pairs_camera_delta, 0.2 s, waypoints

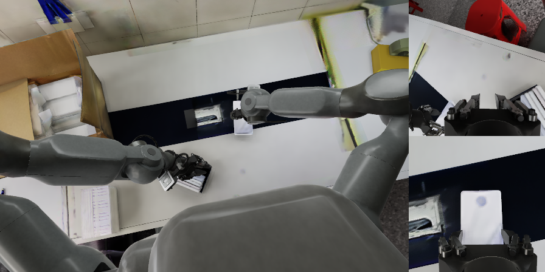R 163 -78 1103, -1 7 100, 100 -1 1, 72. L 9 113 889, 60 16 79, -64 69 34, 30. Camera 1081, 0 -28 -96

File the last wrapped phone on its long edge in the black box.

R: position x=-30 y=+10 z=-3 rotation rx=-0.5 ry=-9.6 rz=-3.6 grip=-13 | L: position x=+0 y=-1 z=+1 rotation rx=+0.0 ry=+0.0 rz=+0.1 grip=+1
